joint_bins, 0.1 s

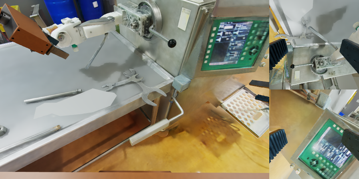R joints 75 34 -100 -126 -42 12 29, 418 -503 179, 79 37 -48, 15 65 74, 88. L joints -71 49 68 -108 38 -37 29, 519 296 314, 47 -37 -80, 76 63 15, 88. Torso joints 98. Base. Camera 60 -1 567, 68 0 -73, 0 -100 0

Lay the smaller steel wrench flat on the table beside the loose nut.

128 128 128 128 128 128 128 255 128 128 128 128 128 128 128 255 128 131 125 126
